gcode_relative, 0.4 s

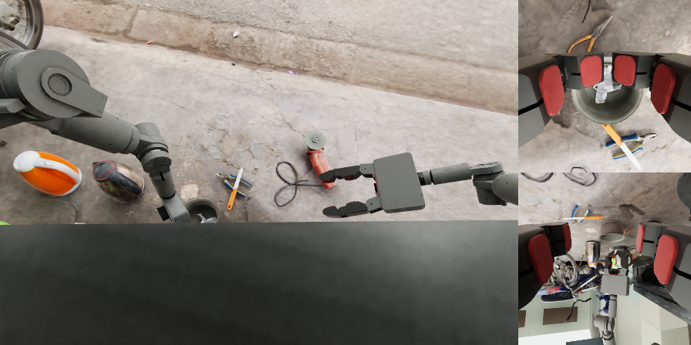R 427 -248 253, 1 85 -53, -100 2 1, 106. L 345 298 153, -10 15 -98, 86 51 -1, 2. Base. Camera 139 1 1097, 41 -1 -91, -1 -100 0

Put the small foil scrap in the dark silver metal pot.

T2 G91 G1 X10.5 Y-17.1 Z-12.2 A-0.8 B-0.3 C-0.5 S0.0
